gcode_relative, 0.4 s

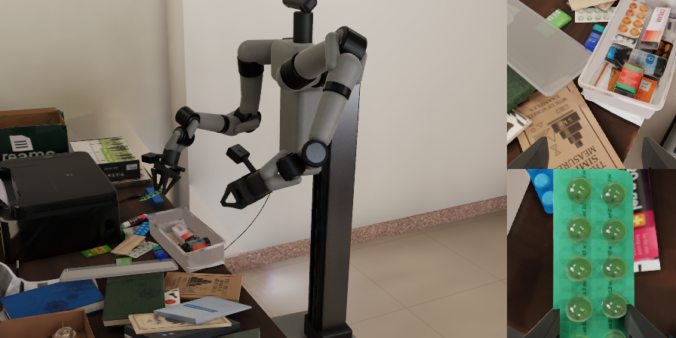R 477 -92 97, 38 26 -89, 55 -83 -1, 33. L 388 400 250, 46 -67 -58, -82 -57 0, 49. Base. Camera 788 1720 832, -31 -89 -34, -94 33 0

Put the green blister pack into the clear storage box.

T1 G91 G1 X0.8 Y12.6 Z3.6 A0.1 B-0.3 C5.4 S28.6
T2 G91 G1 X0.0 Y0.0 Z0.0 A0.0 B0.0 C0.0 S49.6
